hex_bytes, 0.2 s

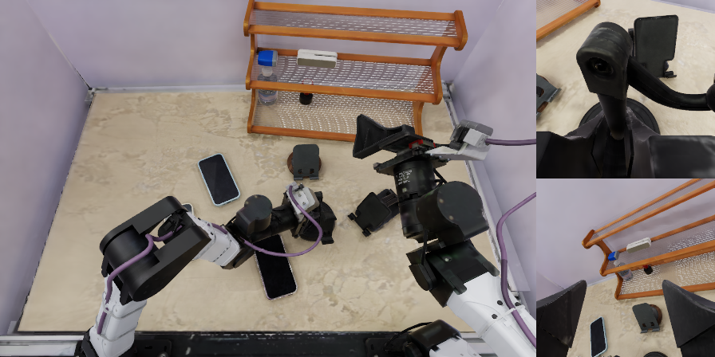R 192 466 352, -2 -15 99, 85 52 10, 92. L 107 751 316, 90 16 40, 41 -1 -91, 16. Camera 802, -2 88 48, 100 2 0

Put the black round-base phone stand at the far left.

8008008008008008000148E876E76B87A7F67ECFFF
